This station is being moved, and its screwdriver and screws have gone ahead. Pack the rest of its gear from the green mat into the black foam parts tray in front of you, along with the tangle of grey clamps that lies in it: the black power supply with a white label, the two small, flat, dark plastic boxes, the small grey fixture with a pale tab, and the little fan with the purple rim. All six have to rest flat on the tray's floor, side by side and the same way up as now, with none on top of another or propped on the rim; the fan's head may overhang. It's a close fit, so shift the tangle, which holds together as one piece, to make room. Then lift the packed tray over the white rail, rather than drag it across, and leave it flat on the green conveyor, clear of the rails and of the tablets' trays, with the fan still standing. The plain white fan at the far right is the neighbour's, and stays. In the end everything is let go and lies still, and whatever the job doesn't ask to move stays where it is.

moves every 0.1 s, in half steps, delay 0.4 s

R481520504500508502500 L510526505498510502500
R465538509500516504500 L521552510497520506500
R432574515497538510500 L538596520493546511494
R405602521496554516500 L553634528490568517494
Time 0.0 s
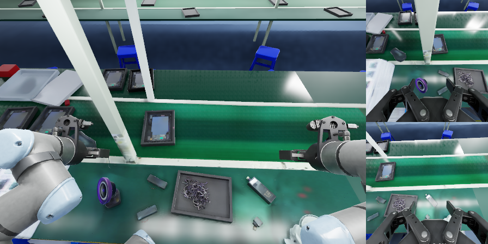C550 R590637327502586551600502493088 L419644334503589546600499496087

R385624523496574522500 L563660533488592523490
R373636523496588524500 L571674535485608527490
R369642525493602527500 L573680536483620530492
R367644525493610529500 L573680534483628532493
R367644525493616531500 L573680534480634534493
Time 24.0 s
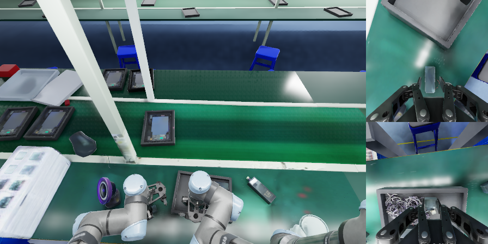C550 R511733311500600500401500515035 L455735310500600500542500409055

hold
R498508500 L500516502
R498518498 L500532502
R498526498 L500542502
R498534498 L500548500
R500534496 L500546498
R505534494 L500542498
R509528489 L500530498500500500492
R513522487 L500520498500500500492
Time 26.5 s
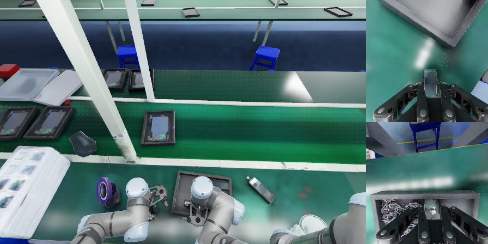C550 R513740309500600500401500516035 L455742310500600500542500409034

R553404517500484500500 L609420537500434500490
R599418530500476500500 L646444547500412500490
R644446543500466500514 L673468556500396500490
R672470550500458500508 L691486560500384500490
R688490553500450500514 L701496563500384500490
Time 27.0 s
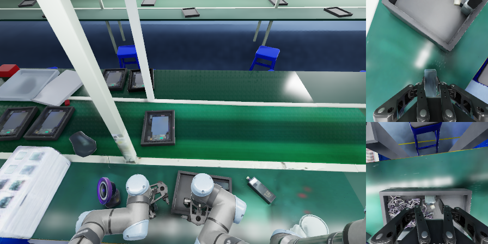C550 R514731309501600500401501514049 L459733311500600500550500414034

R698504554500444500514 L706502565500384500490
R700510554500440500505 L683512557500404500490
R702512555500438500506 L656520548500422500490
R701514557500438500509 L609520533500450500490
R704516555500438500508 L568514521500470500490
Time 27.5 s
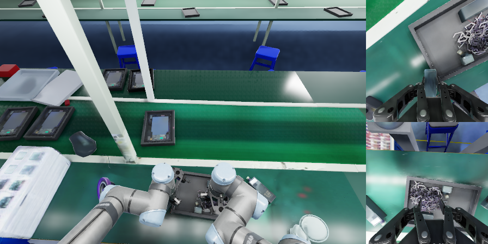C550 R537724317500600500400500493053 L485729320500600499588500452033

R703514557500440500510 L539508512500484500490
R703514557500444500509 L519504506500492498490
R699520556500448500510 L510500505
R697524556500454500509 L506500503
R652542544500464500506 L504500502
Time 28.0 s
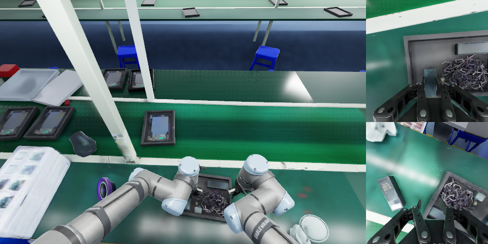C550 R567726325500600500408501462062 L504732325500600499598500482033

R610558529500474500505
R567552517500484500500
R535540510500492500500
R518524504
R508514501
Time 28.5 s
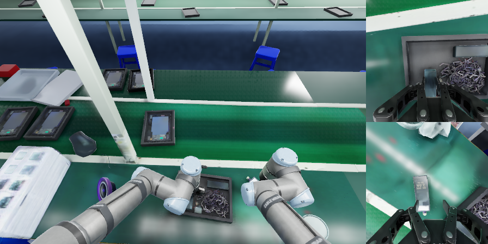C550 R594730333500600500419500441072 L505732326501600499599499484033

R504508498
R502504498
hold
hold
hold
